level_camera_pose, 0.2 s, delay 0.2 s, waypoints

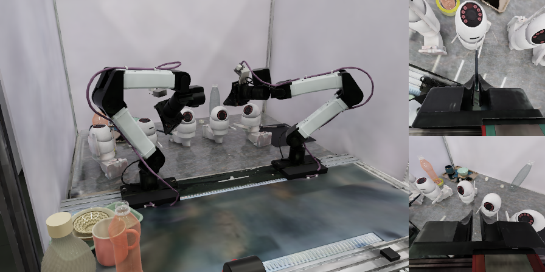R 102 339 1276, -74 16 65, 66 -1 75, 16. L -146 408 1105, -45 67 59, 73 -10 67, 7. Camera 584, 0 37 93, 100 0 0
R525585569426516565566499575016 L463602526455567559573490567007

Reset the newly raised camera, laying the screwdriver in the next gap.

R526585569426516565566499575016 L473612541456563564577490563000
